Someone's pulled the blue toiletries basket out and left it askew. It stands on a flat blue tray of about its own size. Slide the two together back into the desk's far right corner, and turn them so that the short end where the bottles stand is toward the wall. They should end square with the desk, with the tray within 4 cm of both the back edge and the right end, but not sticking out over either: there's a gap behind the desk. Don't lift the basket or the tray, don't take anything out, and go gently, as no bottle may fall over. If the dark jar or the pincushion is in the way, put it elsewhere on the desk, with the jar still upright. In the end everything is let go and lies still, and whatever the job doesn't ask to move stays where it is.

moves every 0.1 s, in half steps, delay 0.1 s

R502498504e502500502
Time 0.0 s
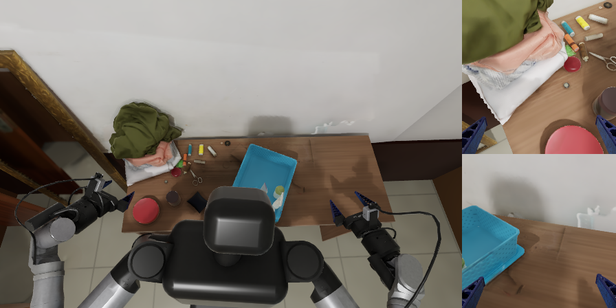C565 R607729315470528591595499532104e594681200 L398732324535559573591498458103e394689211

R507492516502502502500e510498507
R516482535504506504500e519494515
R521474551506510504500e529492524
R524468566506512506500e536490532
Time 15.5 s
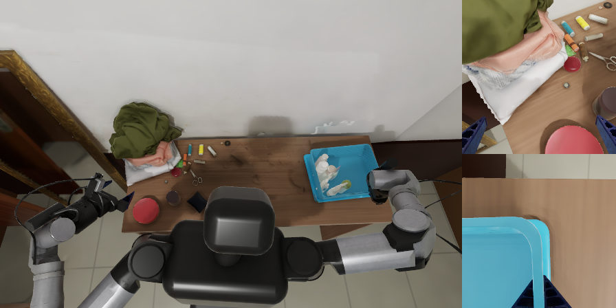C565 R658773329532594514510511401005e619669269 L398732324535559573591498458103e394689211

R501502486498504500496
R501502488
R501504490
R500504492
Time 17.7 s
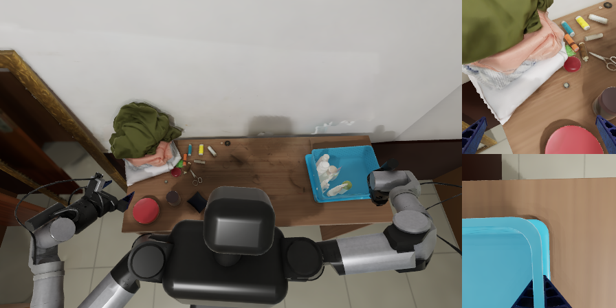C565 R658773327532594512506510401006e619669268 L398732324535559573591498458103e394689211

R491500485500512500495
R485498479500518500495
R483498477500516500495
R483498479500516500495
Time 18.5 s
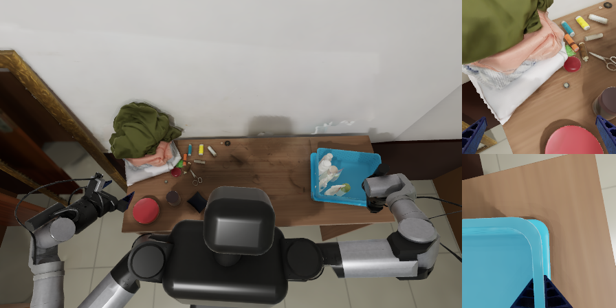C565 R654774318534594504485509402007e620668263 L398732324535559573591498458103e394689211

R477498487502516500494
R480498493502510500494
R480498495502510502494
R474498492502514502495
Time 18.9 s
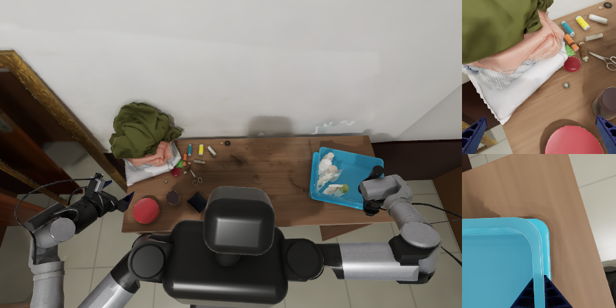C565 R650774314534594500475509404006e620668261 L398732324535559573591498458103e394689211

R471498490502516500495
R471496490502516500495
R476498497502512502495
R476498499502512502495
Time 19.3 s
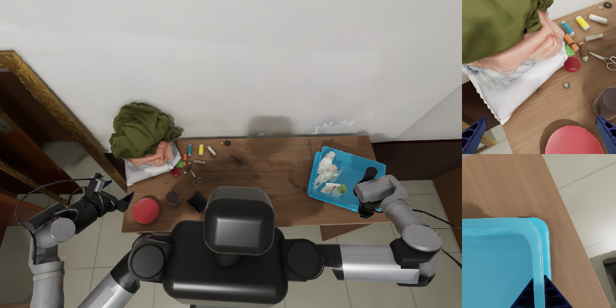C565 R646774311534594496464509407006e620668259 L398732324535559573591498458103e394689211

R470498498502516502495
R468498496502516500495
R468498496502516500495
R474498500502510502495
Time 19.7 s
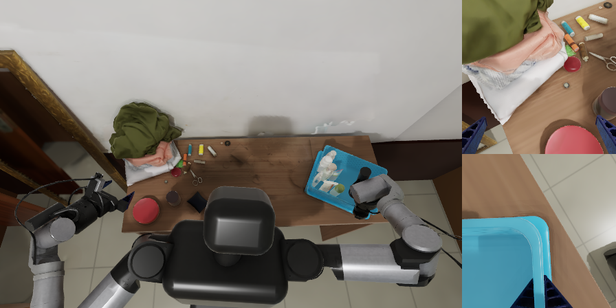C565 R640774308534594492452509413006e620668259 L398732324535559573591498458103e394689211

R474498502502510502495
R468498502502516502495
R466498502502516502495
R466498502502516502495
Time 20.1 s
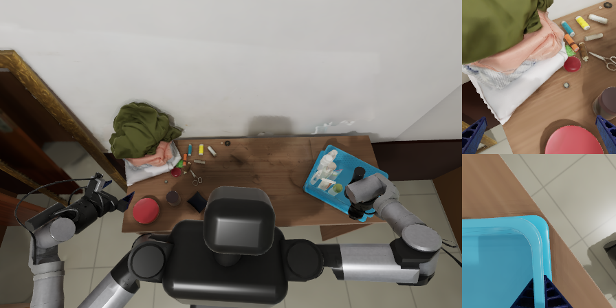C565 R636774307533594488444509417006e620668260 L398732324535559573591498458103e394689211

R470498504502512502495
R470498506502512500495
R466498506504514500495
R465498508504514502495
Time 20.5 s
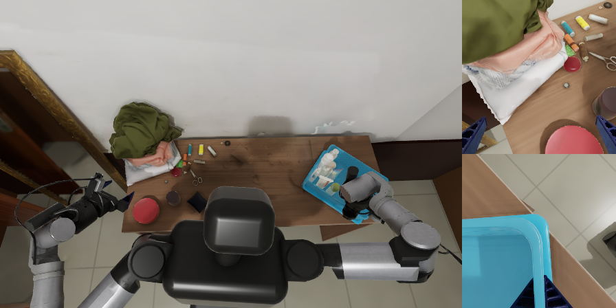C565 R631774306532594485436509424006e620668261 L398732324535559573591498458103e394689211

R465498510502514502495
R469498510502512502495
R469498510504512502495
R465498512504514502495
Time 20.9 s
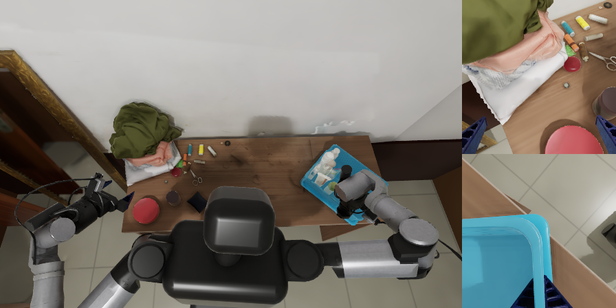C565 R626774305530594482428510431006e619667264 L398732324535559573591498458103e394689211

R461498514502516502495
R461498514502516502495
R467498512504512502495
R469498514504512502495
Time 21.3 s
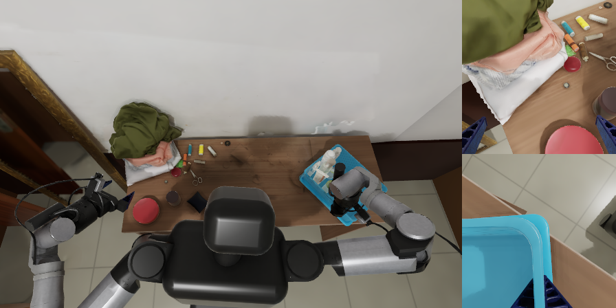C565 R621774306528593478421510440006e619667267 L398732324535559573591498458103e394689211

R465498516504514504495
R463498518504514504495
R461498520504516502495
R465498520504512502495
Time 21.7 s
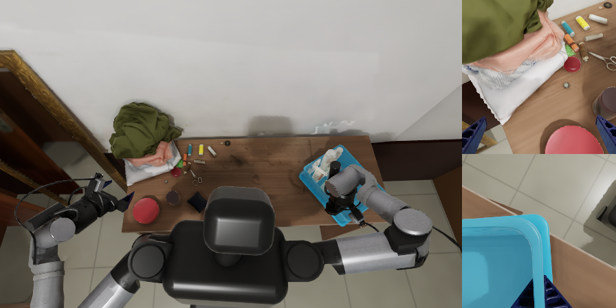C565 R615774306526593475415510449006e618667270 L398732324535559573591498458103e394689211

R467498522504512502495
R465498524504514504495
R465498524504516504495
R465498524504516502495
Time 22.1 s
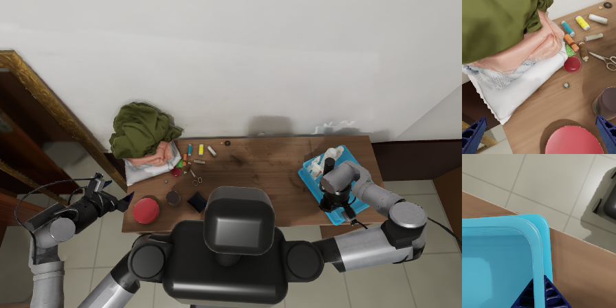C565 R609774309523593473409510459006e617667276 L398732324535559573591498458103e394689211

R469498524504512502495
R470498526504512502495
R468498530504516502495
R466498532504516502495
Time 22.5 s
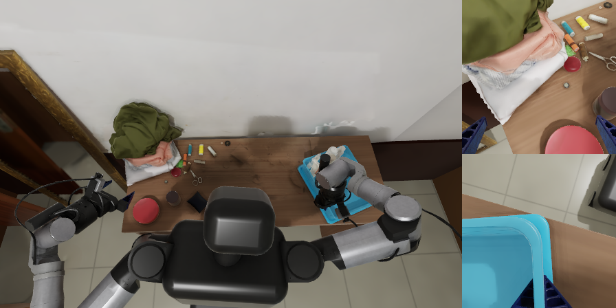C565 R605774311521593470406510467006e615667280 L398732324535559573591498458103e394689211

R468498532504516502495
R470498530504514504495
R474498533506514504496
R476498537506514502495
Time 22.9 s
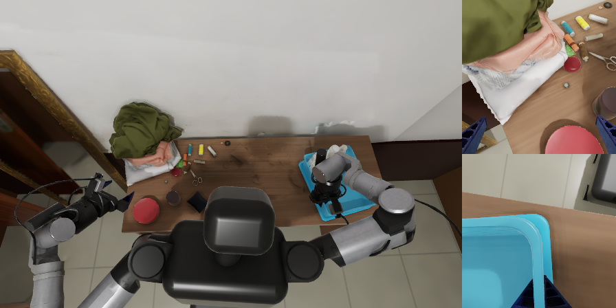C565 R601774314517593468403510478006e613668285 L398732324535559573591498458103e394689211

R476498541504514502495
R475498543504514502496
R478498541506516502496
R482498529506510502496
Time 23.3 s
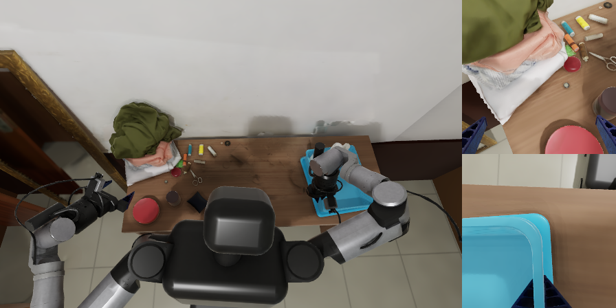C565 R598774320514593466401511490005e611669290 L398732324535559573591498458103e394689211

R488498531506508504496
R492498540506508504496
R495498546506510502496
R495498546506510502496
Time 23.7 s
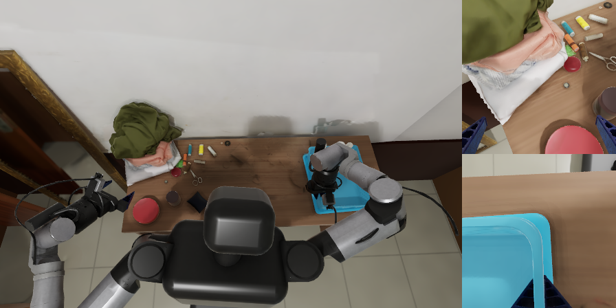C565 R598774324511593466401511496005e609669293 L398732324535559573591498458103e394689211

R497498546506508502496
R497498546506508502496
R497498548506510502496
R506498542506506502496
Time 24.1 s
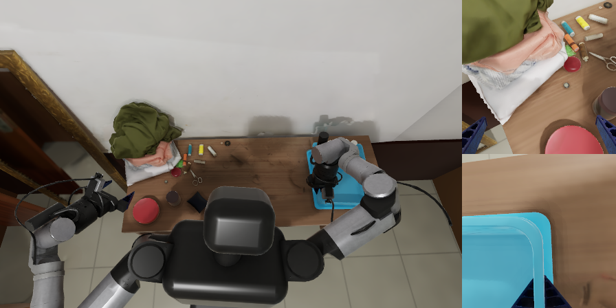C565 R599774329509593465401511502005e607671296 L398732324535559573591498458103e394689211

R512498537
R516498535
R516498535
R516498535
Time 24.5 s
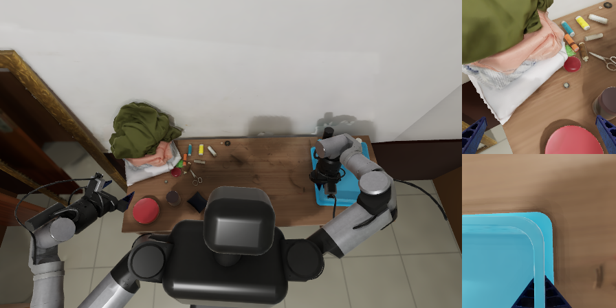C565 R603774333509593465401511504005e606672298 L398732324535559573591498458103e394689211

R514498535
R514498535
R514498533506502502496
R514498527506500502496
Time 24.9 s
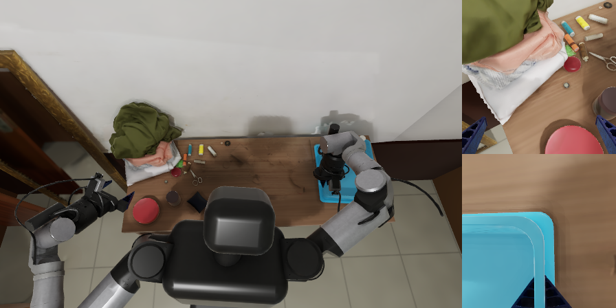C565 R608774337508593465401511504005e605674300 L398732324535559573591498458103e394689211

R513498523
R511498521504496502496
R509498521504496502496
R507498520506496502496
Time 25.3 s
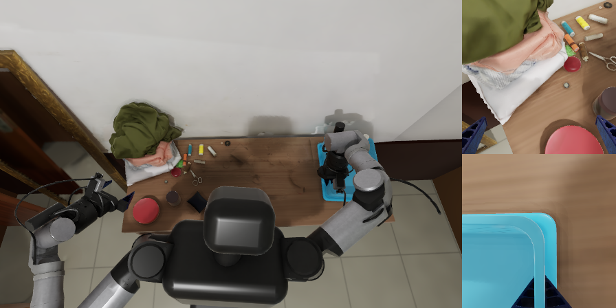C565 R612774338509593465401510503005e604675301 L398732324535559573591498458103e394689211

R505498520506496502496
R505498520506498500496
R505498520506498500496
R505498520506498502496
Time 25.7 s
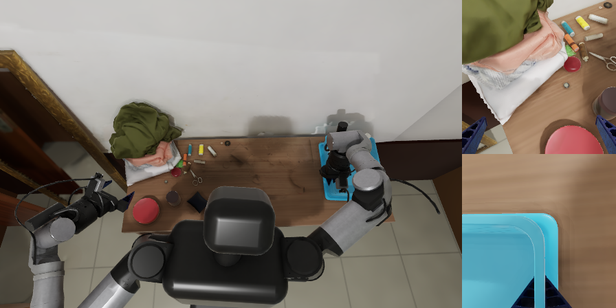C565 R615774338509593465401510501005e604676301 L398732324535559573591498458103e394689211

R505498520506498502496
R501498520506498502496
R497498520506498502496
R497498520506498502496
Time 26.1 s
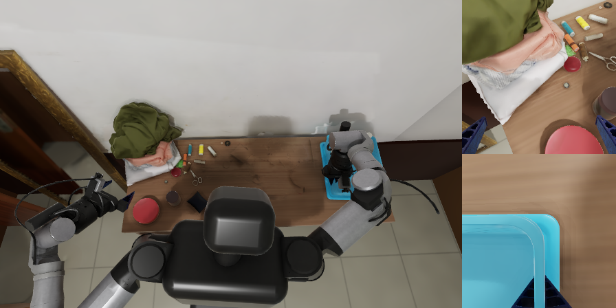C565 R617774339510593465401511500005e604677302 L398732324535559573591498458103e394689211

R497498520506498502496
R497498520506498502496
R497498520506498502496
R497498520
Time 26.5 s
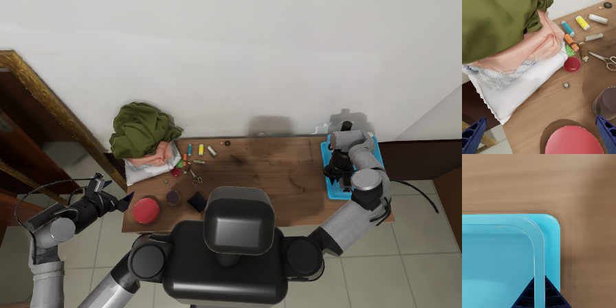C565 R618774339510593465401510500005e604677302 L398732324535559573591498458103e394689211

R497498520504498502496
R497498520504496502496
R497498518506498502496
R497498518506498502496
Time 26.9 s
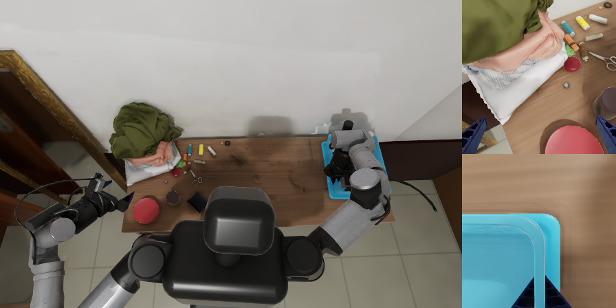C565 R620774340510593465401510498005e604678302 L398732324535559573591498458103e394689211

R497498518506498502496
R497498518506498502496
R495498518506498502496
R493498518
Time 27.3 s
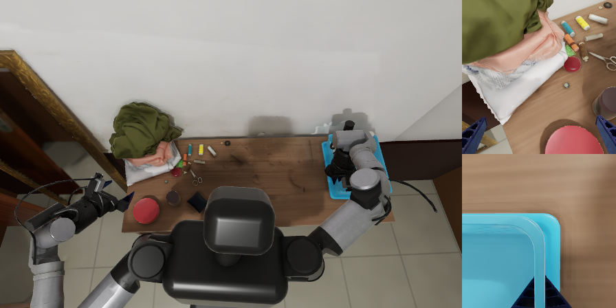C565 R621774340510593465401510498005e604678302 L398732324535559573591498458103e394689211

R491498517
R491498517
R493498518
R493498514
R496498508
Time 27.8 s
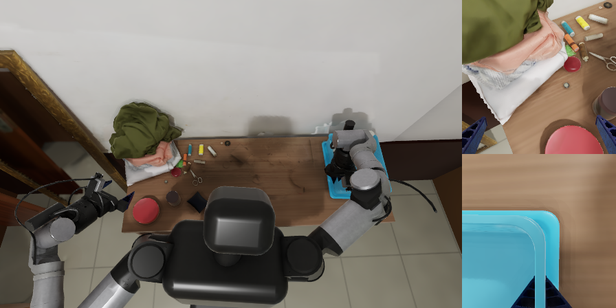C565 R620774341510594467401510498006e604678302 L398732324535559573591498458103e394689211

R496500506
R498500504
hold
hold
